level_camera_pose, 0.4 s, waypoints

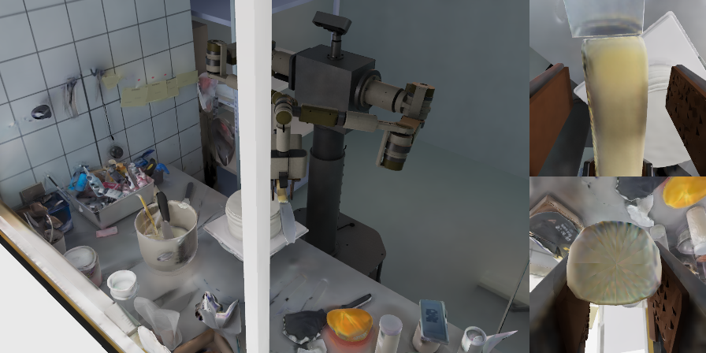R 55 965 1371, 2 72 -69, 100 0 3, 29. L 57 967 1306, 0 100 5, -100 1 -4, 53. Camera 1366, 0 56 83, 100 0 0
R514741593502572431600500503029 L514742576500600505400501496053

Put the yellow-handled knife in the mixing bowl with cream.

R514741593502572431600501503000 L514741576500600504400500497052
